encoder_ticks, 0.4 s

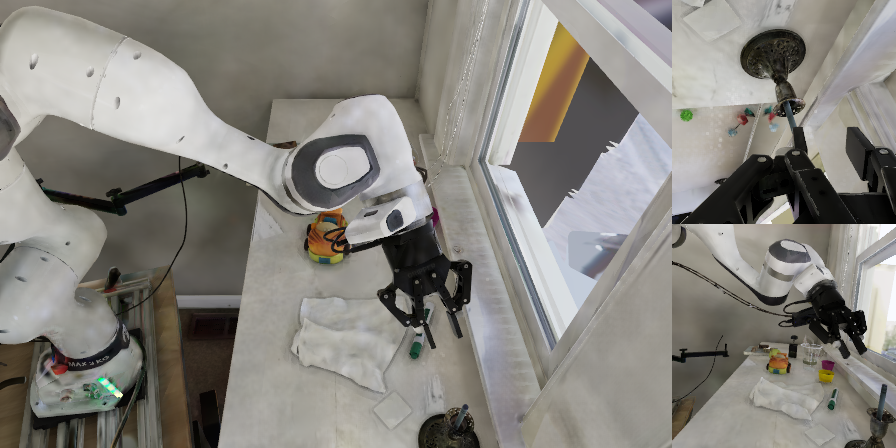R joints -29 -2 8 -118 -50 132 108, 553 -325 175, 14 -66 -73, 97 -6 23, 36. Camera 300 -603 742, 22 67 -71, 95 -32 0
1721,2026,2137,701,1480,3550,3277,36

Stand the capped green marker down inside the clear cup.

1711,2034,2052,687,2127,3619,2994,36
